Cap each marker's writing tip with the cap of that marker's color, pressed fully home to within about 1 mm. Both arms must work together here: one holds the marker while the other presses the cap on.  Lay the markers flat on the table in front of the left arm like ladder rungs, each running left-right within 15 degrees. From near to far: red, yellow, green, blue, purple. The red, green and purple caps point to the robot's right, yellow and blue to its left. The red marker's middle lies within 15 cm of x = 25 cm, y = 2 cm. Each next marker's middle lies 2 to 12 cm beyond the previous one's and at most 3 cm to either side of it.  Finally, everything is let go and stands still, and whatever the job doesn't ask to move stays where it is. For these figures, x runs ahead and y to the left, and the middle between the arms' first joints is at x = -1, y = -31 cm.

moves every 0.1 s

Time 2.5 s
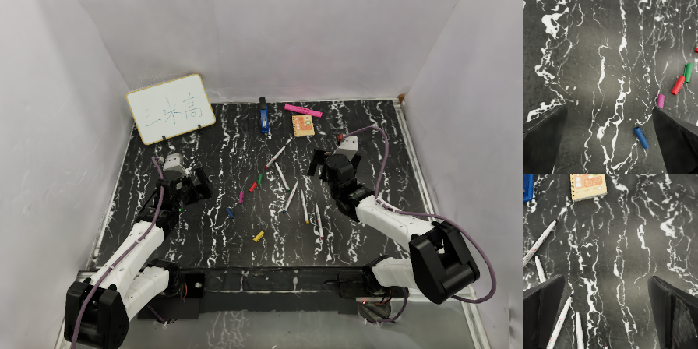C559 R545706386503538593598515491088 L439712367511555583594468509088

R502503492494501501460 L508503502496504503460
R505506485488503502460 L516505505491507505460
R511511467474506505461 L534510511481516511461
R514508453464510509488 L549507519474523516488
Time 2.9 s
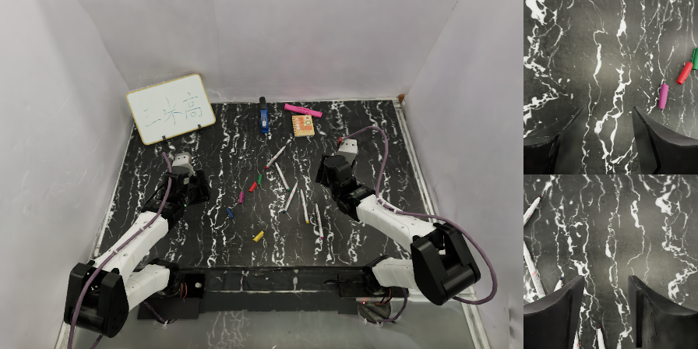C559 R547711380505552585598512487042 L445717368514567573597474505042

R517506441455513512493 L560506525470529520492
R522514430448515513500 L563511521466532523500
R525526418442516512500 L561514514463534524500
R524531411438515512500 L559517509460535525500
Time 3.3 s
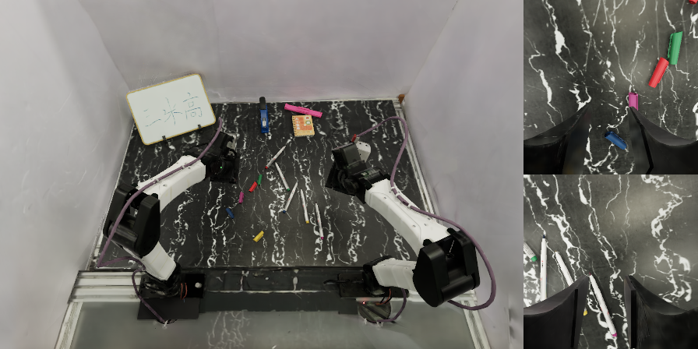C559 R553714365507583555594513468038 L467722380515589542598493480037

R519528414440514511500 L551517501460533523500
R515519420445513512500 L543516494461530523500
R507507440460509510500 L523508483468522518500
R502499458474506508500 L508499478476516513500
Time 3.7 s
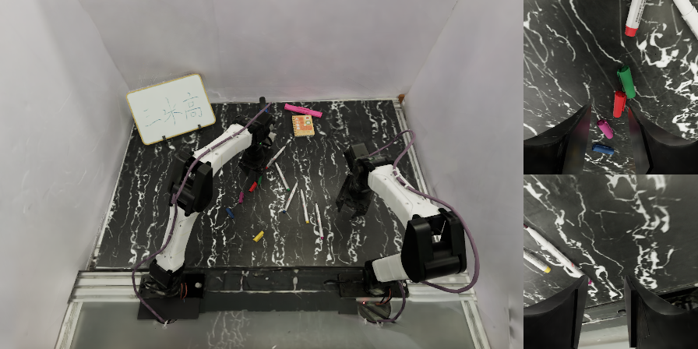C559 R559722346503600508588501452038 L484730386504599511590501456037

R497492477486503505500 L492493473483509509500
R497491488493501503500 L491487479489505505500
R498491494496501502500 L494489487494503502500
R499492497497501501500 L497492492496502501500
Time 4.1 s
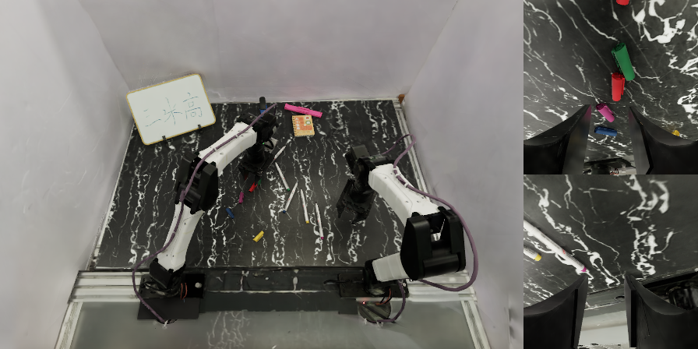C559 R559722342501600501588500452038 L482729382499600502588502452037

R500492498 L499493495497502500500
R500492499 L500493495497502500500
R500493499 L500494497
R501496498 L500497498
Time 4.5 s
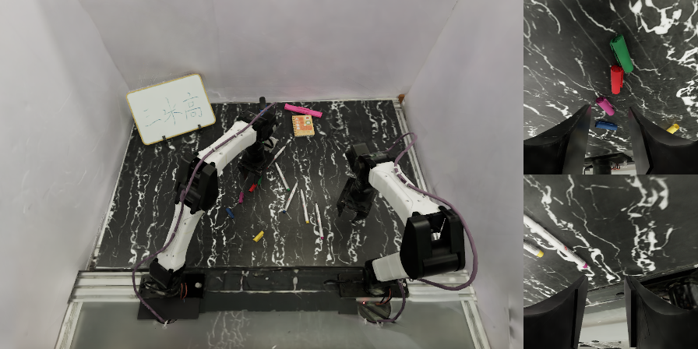C559 R559720342500600500587500451038 L482727381499600500587501451037

R501499497 L500501498
L500503499
L500502500
hold
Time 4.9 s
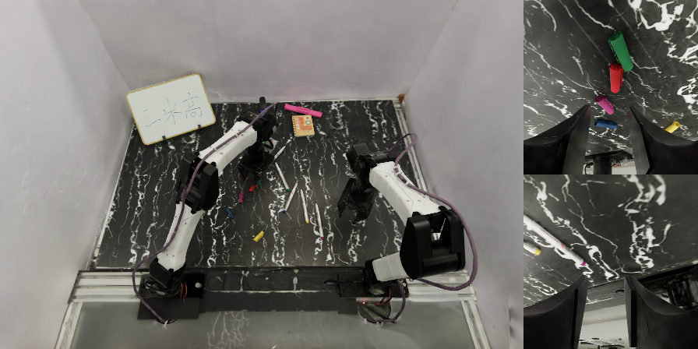C559 R559720341500600499587499451038 L481727380498600498587500450037

L501499501
L501499501
L501499501
L501499501
L501499501
L501499501
L501499501
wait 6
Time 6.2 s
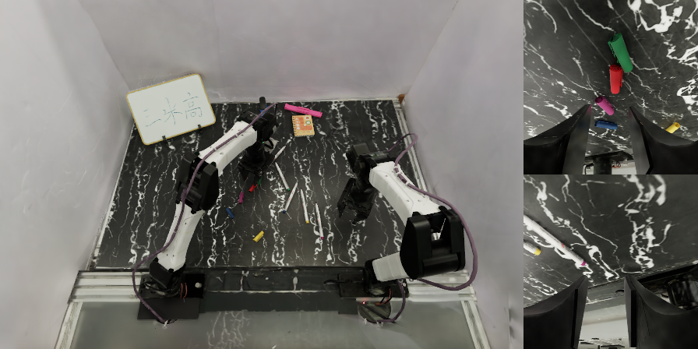C559 R559720341500600499587499451038 L482727380499600498587500450037

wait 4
L502508499
L505517499501499500500
L505523498
L504525497
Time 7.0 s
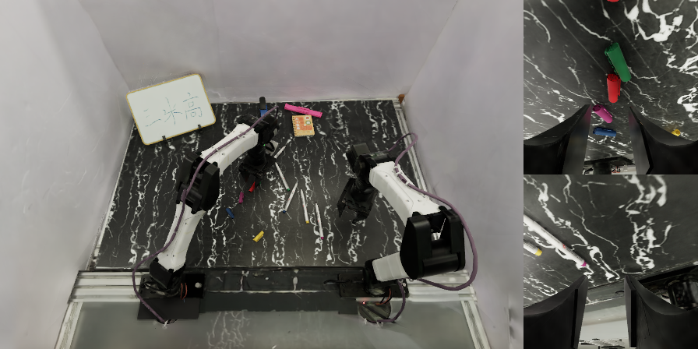C559 R559720342500600499587499451038 L483731380499600499586500450037

L503521500
L501519501
L500518501
L499519499
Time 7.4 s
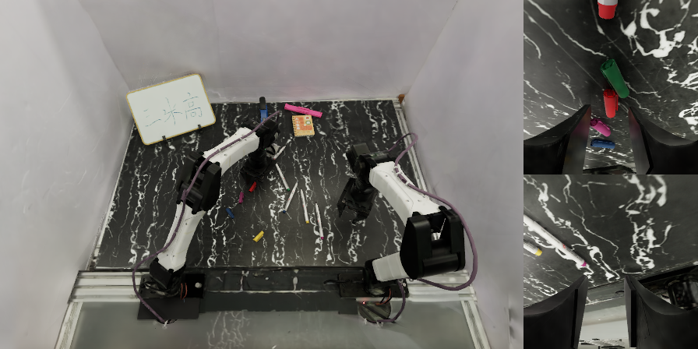C559 R559720342500600499587499451038 L483736380500600500586500450037

L499514499
L499511499
L498509498
L497508497498498501500
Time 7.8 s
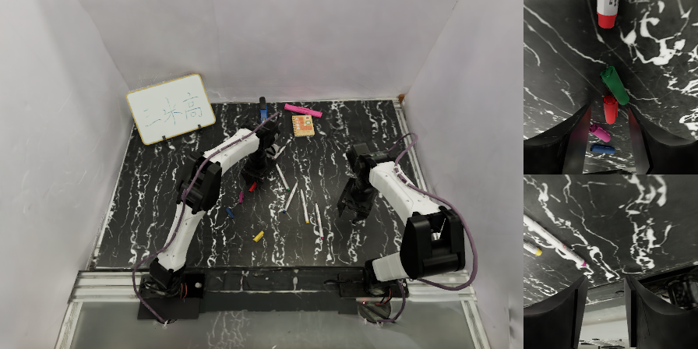C559 R559720342500600499587499451038 L484737381500600501586500450037

L497508496498498502500
L497508496498498502500
L497507496498498502500
L497506497
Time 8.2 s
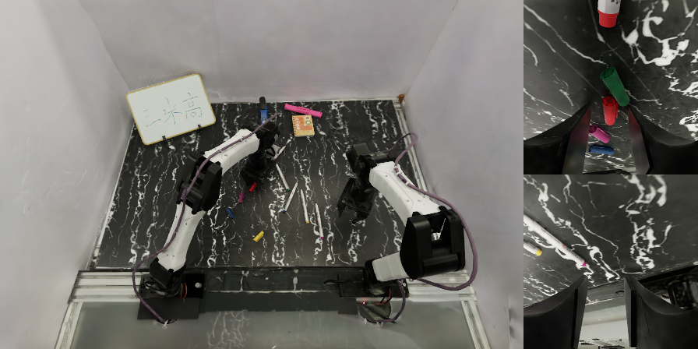C559 R559720342500600499587499451038 L483737380500600500587500451037

L498505499
L499504499
L499504500
L499504500
